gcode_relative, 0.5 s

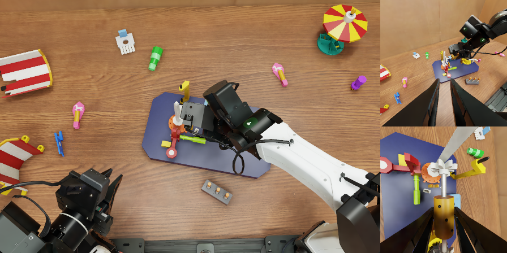R 325 -21 111, 45 26 -85, 89 -20 41, 36. L 142 181 282, 79 -46 -41, -50 -86 -1, 21. Camera 30 36 886, 33 -1 -94, -2 -100 0

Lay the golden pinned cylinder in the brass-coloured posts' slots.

T1 G91 G1 X0.9 Y-2.0 Z-15.5 A0.1 B-0.1 C0.0 S0.0
T2 G91 G1 X0.0 Y0.0 Z0.0 A0.0 B0.0 C0.0 S21.6
